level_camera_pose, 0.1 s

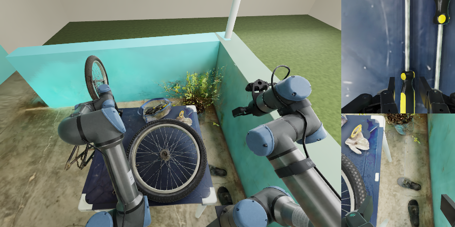R 339 556 488, -4 89 46, 99 -1 10, 87. L -445 937 793, 0 100 -1, -100 0 -4, 34. Camera 969, -1 74 67, 100 2 0
R585639372496589546599499510087 L389734448500600499400500496034

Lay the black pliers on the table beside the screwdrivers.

L394722449499600500400499503034
